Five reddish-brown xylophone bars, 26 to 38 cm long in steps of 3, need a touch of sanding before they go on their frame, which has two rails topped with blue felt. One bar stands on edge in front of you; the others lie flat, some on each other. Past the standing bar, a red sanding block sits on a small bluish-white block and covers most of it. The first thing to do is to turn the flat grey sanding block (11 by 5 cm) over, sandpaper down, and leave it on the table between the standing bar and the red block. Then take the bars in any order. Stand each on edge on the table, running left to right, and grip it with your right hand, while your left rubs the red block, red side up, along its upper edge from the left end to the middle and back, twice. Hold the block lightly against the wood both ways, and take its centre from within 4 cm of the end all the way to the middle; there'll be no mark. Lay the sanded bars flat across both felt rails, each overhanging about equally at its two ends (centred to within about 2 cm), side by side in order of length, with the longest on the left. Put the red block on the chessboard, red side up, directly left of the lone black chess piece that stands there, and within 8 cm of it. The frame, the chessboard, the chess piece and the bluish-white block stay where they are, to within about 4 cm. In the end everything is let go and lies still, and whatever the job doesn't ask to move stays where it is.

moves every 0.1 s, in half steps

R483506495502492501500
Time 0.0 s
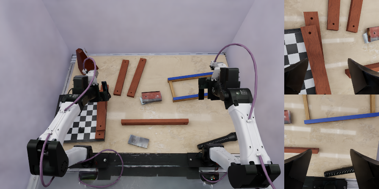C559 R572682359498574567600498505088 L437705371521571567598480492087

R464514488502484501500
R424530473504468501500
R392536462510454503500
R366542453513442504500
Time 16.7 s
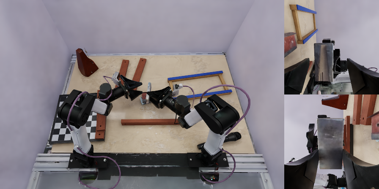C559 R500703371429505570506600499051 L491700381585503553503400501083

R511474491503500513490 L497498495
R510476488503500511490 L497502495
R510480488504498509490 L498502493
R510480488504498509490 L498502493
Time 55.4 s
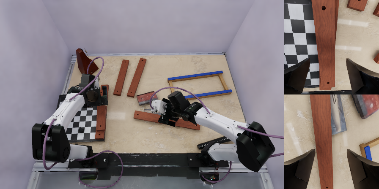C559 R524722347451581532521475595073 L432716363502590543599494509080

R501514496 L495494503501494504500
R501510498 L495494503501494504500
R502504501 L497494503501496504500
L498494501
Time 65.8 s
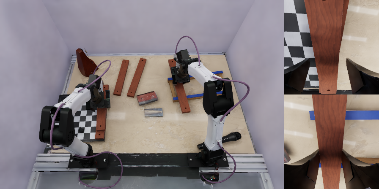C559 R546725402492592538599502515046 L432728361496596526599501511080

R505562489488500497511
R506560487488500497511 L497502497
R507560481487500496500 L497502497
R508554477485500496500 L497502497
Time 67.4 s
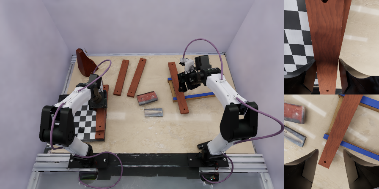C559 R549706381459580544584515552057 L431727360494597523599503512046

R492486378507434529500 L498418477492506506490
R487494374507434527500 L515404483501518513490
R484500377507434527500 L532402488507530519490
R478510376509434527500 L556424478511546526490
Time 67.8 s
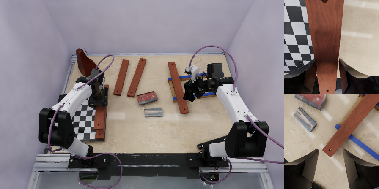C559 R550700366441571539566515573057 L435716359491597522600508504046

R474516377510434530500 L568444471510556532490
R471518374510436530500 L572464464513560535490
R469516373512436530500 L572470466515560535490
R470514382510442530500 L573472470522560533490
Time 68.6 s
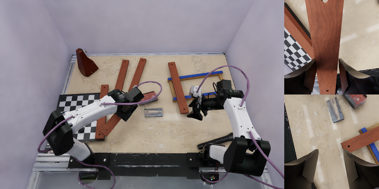C559 R549701344420557520527505596057 L464711344487590542575536445046

R479518457483490518500 L574486479533562530490
R477518463479492517500 L580488481536562527490
R479518465477494516500 L586488482539562523490
R479518465477494516500 L590486483545562519490
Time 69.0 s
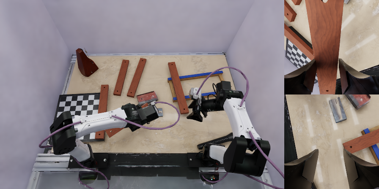C559 R549702343419556518525505597057 L477711336494584555548550428046

R477520464474494518500 L592482484548562515490
R477522463474494518500 L596484483549562511490
R475522462472494517500 L598486482550562508490
R475522462472494517500 L599502480551562504490
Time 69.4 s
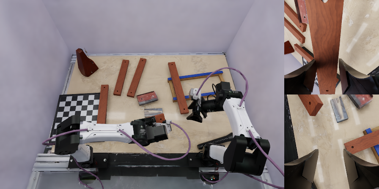C559 R548703342419556517524506597057 L492711329512574566520563425046

R475522464472494517500 L602514476552562500490
R473522462472494517500 L598530482546552498490
R473522462472494517500 L597540487540542497490
R473520462473494515500 L588532506530524496490
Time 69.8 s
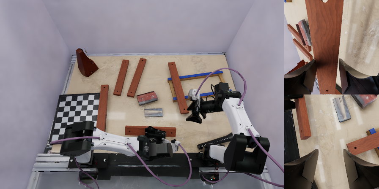C559 R547705341418556514523509597057 L505721323529566569495573432046

R475518464473494515500 L576524517524512496490
R476518466473494515500 L560504523520502495490
R480518467473496515500 L554484523517498490490
R480516467475496516500 L544466520517496484490
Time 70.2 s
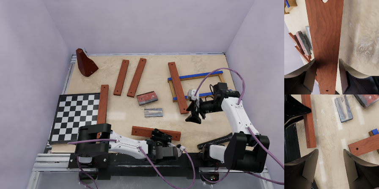C559 R547705340418556512522511597057 L511728323529566569488574434046

R480514467477496516500 L532460519515496483490
R480512467477496514500 L519464520516496486490
R480512467477496514500 L516468519515496490490
R483510472480498513500 L516468519515496490490
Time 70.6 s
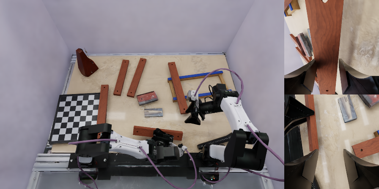C559 R546707338416554508520517596057 L513727323531565570490575435046

R487504480487498511500 L514468518515496490490
R492498490494500507500 L512470518513496489490
R497496497 L511476513511496491490
L506482510506496493490
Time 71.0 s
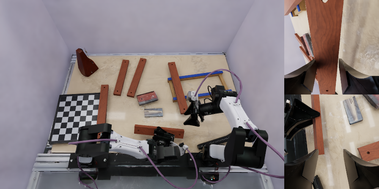C559 R544707336414551505519523596057 L515725325532560573493579439046

L502488507
L499494504
hold
hold
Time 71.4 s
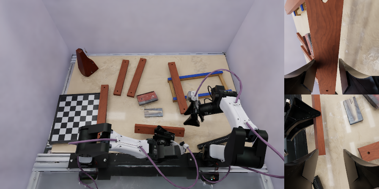C559 R544707336414551505519523595057 L515724326532558575494580440046

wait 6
R501508496496498499500
R498514491492496498500
R494532478482492499500
R489548466471488500500
R484566452460484501500
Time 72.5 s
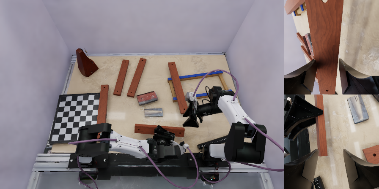C559 R543710334413550498516531594057 L515723326532558575495580440046

R484576446456482502500
R484572444456482502500
R486568446460484503500 L499502498
R490550460472488503500 L499504498
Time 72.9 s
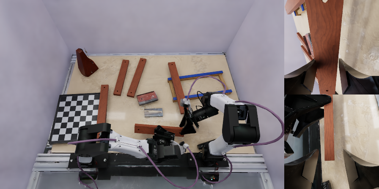C559 R540720325413545478508555583057 L515723326532558575495580440046

R493538471481490501500 L499504498
R496520484494494500460
R498510493498496501460
R500506494500498500460
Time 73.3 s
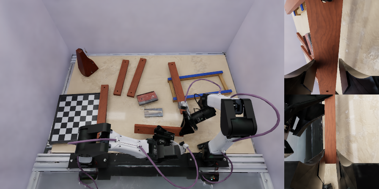C559 R539723323414543474506559580021 L515723326532559574494580440046

R501506496500498500479
R501506496500498500480
R501506496500498500480
R501504496 L501502498500500500531
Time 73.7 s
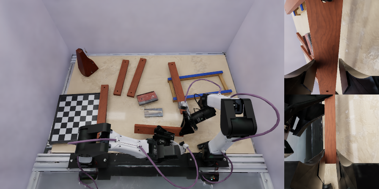C559 R539723323414543474506560580021 L515723326532559574494579440046

R501504496 L501500498500500500531
R501504498 L500500500500500500529
R499496498
R496492499 L492498492499498504500
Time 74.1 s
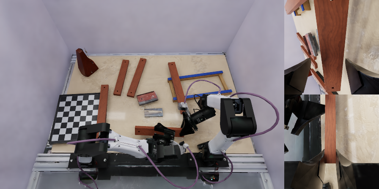C559 R540725323415545473505558581020 L515723326532559574495579439076

R496490499 L483492481498498506500
R497490497 L485470471494502500500
R497490497 L492446462489508493500
R495494503506502502490 L508428494474516472505
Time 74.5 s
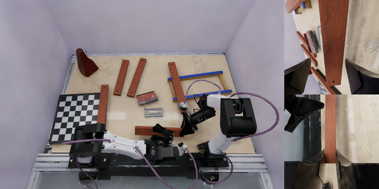C559 R540725322415545473505558581020 L513718323534559573496578438076

R495498509514504502490 L519426528462524458505
R495500517535504499490 L517440581451528445510
R493500525555506496490 L513460620448532440506
R493496531572506495490 L515490633449534436505
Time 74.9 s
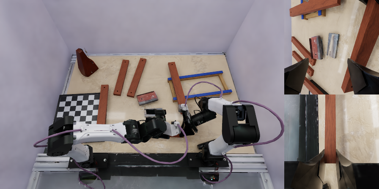C559 R539725322415549480505546589020 L511704339553559561518562424086

R492496535581508493490 L525506629451540430500
R494498536581508493490 L529528622453542429500
R496502536579508491490 L525538621456544428500
R497506541571508492490 L521560620456540434500
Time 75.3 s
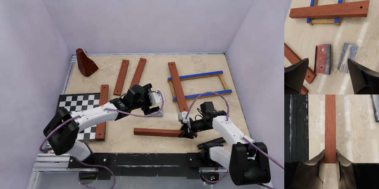C559 R538725321417555499506510599020 L506707367572550548533537413086

R497508543559508496490 L513574611454534440500
R499518541542508499490 L511572586461526454500
R499524541529506500490 L514554568472518465500
R499526535516506500490 L524526532486518475500
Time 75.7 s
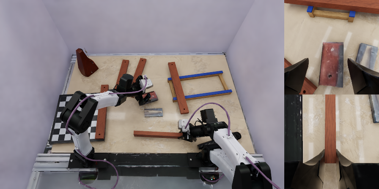C559 R538730320417556507506497600020 L501721384580547538537512408086

R500526529511506499490 L530514504492518483500
R499520525508506500490 L527508491495518486500
R500516521506506500490 L525504490497516489500
R499506525508504500490 L523506492498514491500
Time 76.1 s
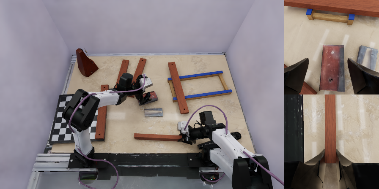C559 R538735318418557504506501600020 L502721384582544536535510407086

R499502527511504499490 L521510491498514493500
R501502527511504499490 L521510493498512493500
R501500525511506499490 L518510495498512493500
R501500525511506499490 L517510492497512495500
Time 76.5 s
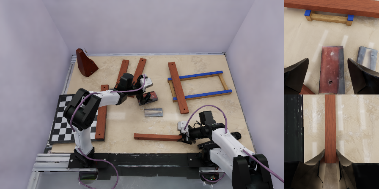C559 R538735318417556504506502600020 L504723384584543534533508406086

R501500525511506499490 L512502493499508496500
R501500525511506499490 L507496496501506496500
R501500525511506499490 L504494499
R501498525511504499490
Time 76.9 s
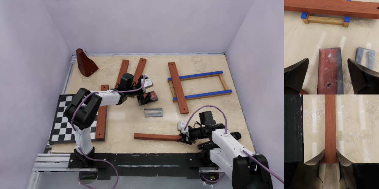C559 R538735318417556505507502600020 L505722383586542531531507405086

R501498525511504497490
R502498523509502496490
R502498517507502498490
R503498511
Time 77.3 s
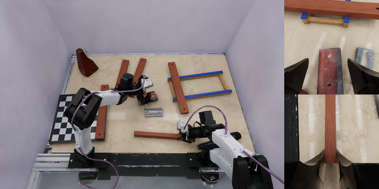C559 R538735320418556508508498600020 L505722383586541531530507405086

R502500507
R501500502
R501500502
hold
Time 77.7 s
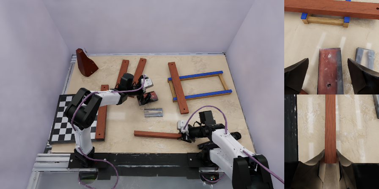C559 R538735321418556508508497600020 L505722383586541531530507405086

hold
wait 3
R501500502 L498508499498498501500
R499500502502500501490 L496512499
R499504502501500502490 L495528496493498504500
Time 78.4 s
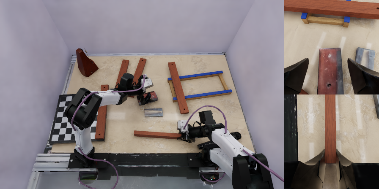C559 R538735321418556508508498600020 L505723383586541531530507405086

R499506502 L495544495490498508500
R500510500499500504490 L494556492487498509500
R501510498 L494560490487498509500
R501510498 L494546492488498507500
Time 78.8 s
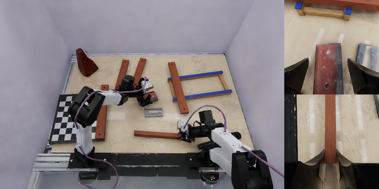C559 R538736321417555507508499600020 L504730383584546529531504405086

R501506498 L496534493490498506500
R501506498 L498520493495498503500
R501506496 L499510496
R501506496 L499508496
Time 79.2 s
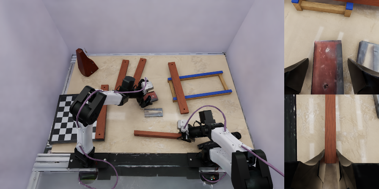C559 R538736321417555508508498600020 L504732382583548529531503405086

R501506496 L500508494
R500506494 L500508494
R499504496 L500508494
R499502496 L500506494
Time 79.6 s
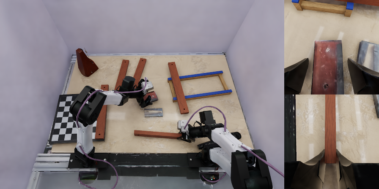C559 R538736321417555508508498600020 L504732383583548529532503405086

R499504496 L500506494
R499502496 L500506494496500501496
R499502496 L500506494
R499504496 L499506496498500501460
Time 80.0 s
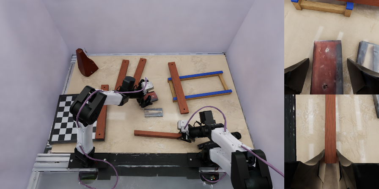C559 R538736321417555508508498600020 L504732382583548529532502405083

R499504496 L499504496498502501460
R499504496 L499504496498502501460
R502502494 L497504497499502502460
R502502494 L497502497499502502460
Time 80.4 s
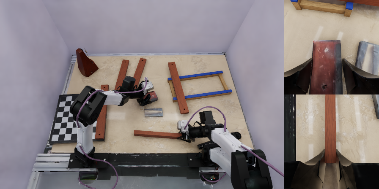C559 R538736321416554508508497600020 L504733382583548529532502405062

R502504494 L499502498499502502460
R502504494 L499492498500500500490
R502504494 L500480500502500499490
R502502494 L500450494508502494490
R502504494 L499422487515502492490
R501504496 L487412451512502493490
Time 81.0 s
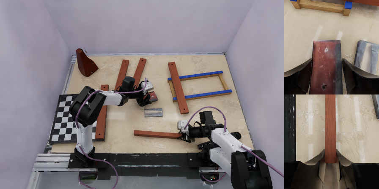C559 R538736321416554509508497600020 L503731380583548528532501405062

R501502496 L479402419512502493490
R501502496 L469416379505504497490
R502502499 L463436357500504500490
L456456345495502503490
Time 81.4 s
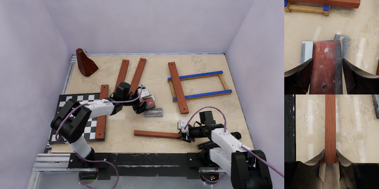C559 R538736321416554509508497600020 L499721361584548526528503404062

L452466344493500504490
L456474357496500501490
L460480373
L469504394501498496490
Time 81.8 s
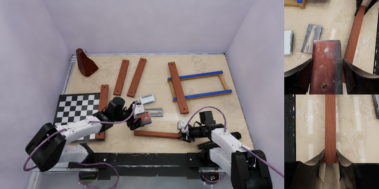C559 R538736321416554509508497600020 L493717337585549521524502403062

L473522410501498496490
L480528438501498496490
L488522461501498496490
L500498492507496491490
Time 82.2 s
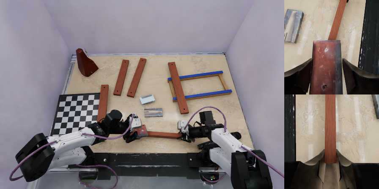C559 R538736321416554509508497600020 L488724324583553517521499402062

L507484506509496490490
L509476513510496488490
L509476513510496488490
L509476511510496488490
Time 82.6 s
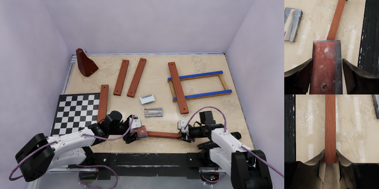C559 R538736321416554509508497600020 L488725324583553517521499402062

L509476511510496488490
L509478511507496489490
L508482508506498493490
L505492505
